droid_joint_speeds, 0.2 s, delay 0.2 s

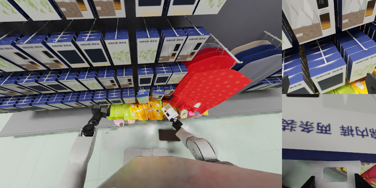R joints -16 -9 13 6 33 18 -21, 468 -370 189, 75 -16 -64, 40 -67 63, 40. L joints -31 20 10 -113 10 6 12, 463 343 653, 95 -17 -25, -21 -96 -17, 89. Torso joints -317. Base. Camera 158 57 1296, 53 0 -85, 0 -100 0

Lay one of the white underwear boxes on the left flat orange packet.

[-0.05, 0.05, -0.18, 0.01, -0.17, 0.06, 0.12, 0.91, -0.01, 0.02, 0.06, -0.17, 0.05, 0.16, 0.01, 0.01, -0.075, 0.000, 0.000, 0.00]
